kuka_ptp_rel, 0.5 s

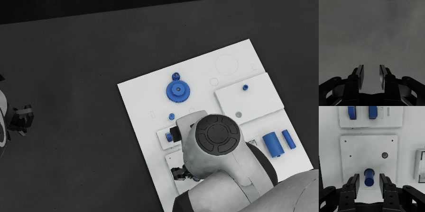R joints 12 -6 17 -168 6 161 -31, 296 -90 75, 0 0 -100, 17 -99 0, 32. L joints 14 -10 -9 -148 -2 139 -48, 430 290 181, 0 0 -100, 18 -98 0, 26. Camera 157 26 1007, 31 -6 -95, -18 -98 0

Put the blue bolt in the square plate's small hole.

R: PTP_REL {A1 -5.24, A2 5.23, A3 -5.02, A4 4.96, A5 -4.69, A6 0.15, A7 -5.63}
R: GRIP(32.0)
L: GRIP(26.2)
